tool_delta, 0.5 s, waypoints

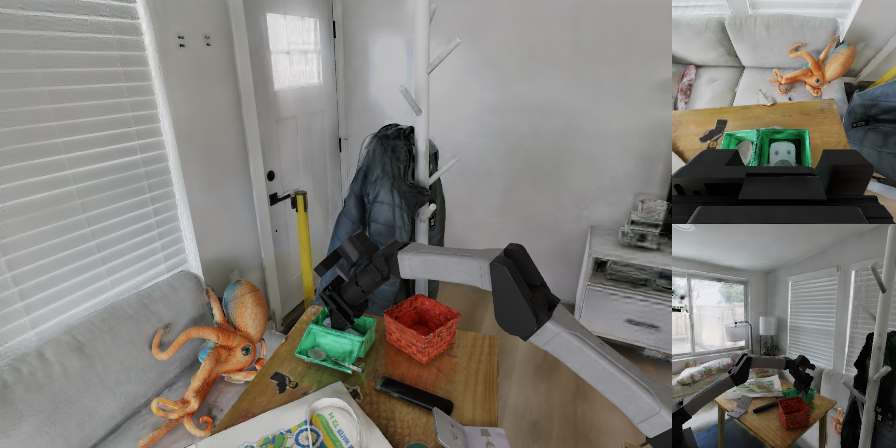R -24 570 785, -63 72 29, 44 2 90, 39. Camera 623, -2 36 93, 100 6 0

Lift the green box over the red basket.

R510513368497492517505
